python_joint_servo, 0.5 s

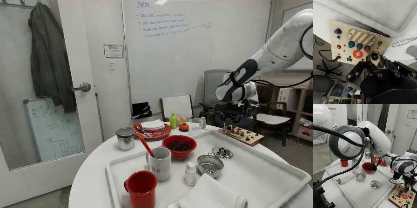R joints -16 84 -14 -48 8 138 48, 717 -338 49, 7 -17 -98, 94 33 0, 38. Camera 225 436 415, 85 -46 -25, -48 -88 -3
arm.servo_j([-0.286, 1.459, -0.245, -0.840, 0.134, 2.406, 0.836])
arm.gripper.move(0.038)

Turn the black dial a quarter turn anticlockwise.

arm.servo_j([-0.286, 1.459, -0.246, -0.843, 0.137, 2.412, 0.830])
arm.gripper.move(0.000)
